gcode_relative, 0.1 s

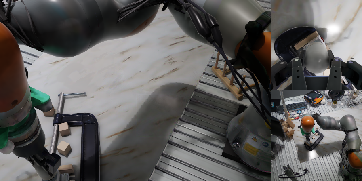R 471 370 93, 0 0 -100, 100 -3 0, 46. Camera 82 549 750, 34 -57 -75, -89 -46 -5

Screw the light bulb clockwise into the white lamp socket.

G91 G1 X0.0 Y0.0 Z0.0 A0.0 B0.0 C-2.9 S5.5
